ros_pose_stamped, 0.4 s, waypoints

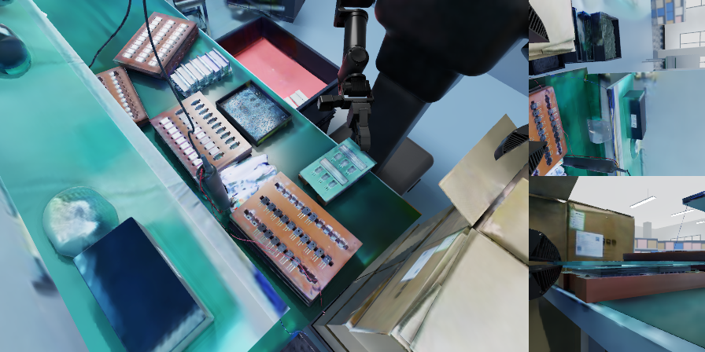R 252 57 33, 66 75 0, 0 0 -100, 3. L 371 328 355, 92 -27 -27, -28 -96 -1, 94. Camera 780 220 757, -30 -35 -89, -75 66 -1
right_pose: {position: {x: 0.2521, y: 0.0575, z: 0.0327}, orientation: {x: -0.661, y: 0.249, z: -0.250, w: 0.662}}
right_gripper: {position: 0.0026}
left_pose: {position: {x: 0.3712, y: 0.3284, z: 0.3554}, orientation: {x: 0.787, y: -0.116, z: 0.600, w: 0.084}}
left_gripper: {position: 0.0944}

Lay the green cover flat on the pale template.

right_pose: {position: {x: 0.2516, y: 0.0576, z: 0.0310}, orientation: {x: -0.663, y: 0.247, z: -0.249, w: 0.661}}
right_gripper: {position: 0.0177}
